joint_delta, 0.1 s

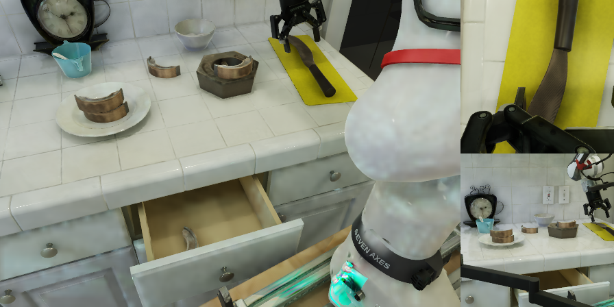R joints -17 31 -4 -94 -13 106 -5, 533 -258 274, -40 -12 -91, 14 97 -19, 88. Camera -130 374 714, 62 -38 -69, -51 -86 1

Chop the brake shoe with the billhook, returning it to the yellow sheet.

R484431477394543651639501
